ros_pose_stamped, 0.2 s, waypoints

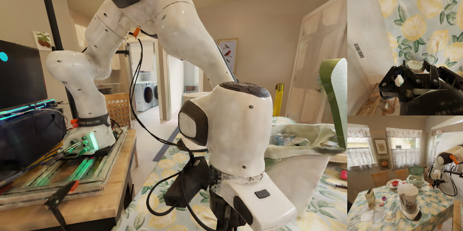R 388 -433 46, -3 -1 -100, 57 82 -2, 65. Camera 268 -629 407, 12 96 -27, 99 -14 -4
pose: {position: {x: 0.3883, y: -0.4333, z: 0.0456}, orientation: {x: -0.297, y: -0.955, z: 0.008, w: 0.014}}
gripper: {position: 0.0646}

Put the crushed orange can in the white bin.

pose: {position: {x: 0.3874, y: -0.4222, z: 0.1241}, orientation: {x: -0.228, y: -0.974, z: -0.002, w: 0.001}}
gripper: {position: 0.0648}
